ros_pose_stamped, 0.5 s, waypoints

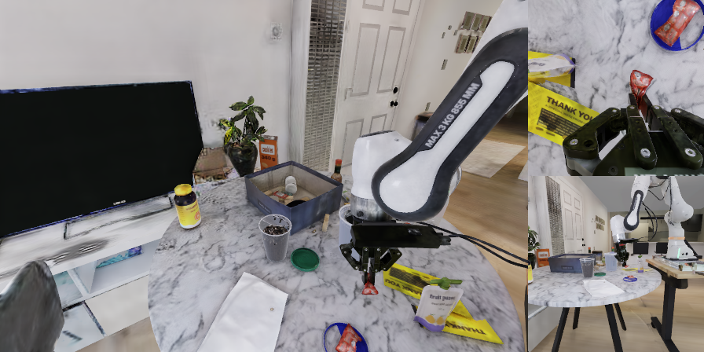R 424 109 68, -19 12 -98, 78 61 -8, 12. Camera 334 529 529, 65 -61 -45, -70 -72 -3
pose: {position: {x: 0.4244, y: 0.1092, z: 0.0681}, orientation: {x: -0.439, y: -0.892, z: -0.011, w: 0.111}}
gripper: {position: 0.0122}

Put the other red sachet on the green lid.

pose: {position: {x: 0.5113, y: 0.1231, z: 0.0755}, orientation: {x: -0.686, y: -0.722, z: -0.031, w: 0.086}}
gripper: {position: 0.0000}
